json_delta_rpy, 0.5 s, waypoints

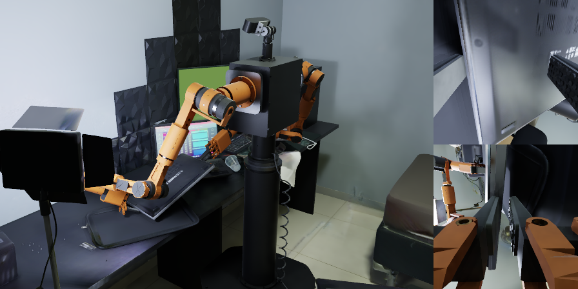R 310 30 166, 11 92 -38, -5 -38 -92, 10. L 387 355 57, -20 -81 -55, -10 -54 84, 73. Camera -800 1445 897, 55 -76 -34, -81 -59 0

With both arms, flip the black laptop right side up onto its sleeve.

{"right": {"position": {"x": 8.4, "y": -21.7, "z": 20.6}, "rotation": {"roll": 3.5, "pitch": -0.6, "yaw": 2.0}, "grip": 0.19}, "left": {"position": {"x": -5.5, "y": -32.3, "z": 6.5}, "rotation": {"roll": -3.3, "pitch": 0.3, "yaw": 2.0}}}
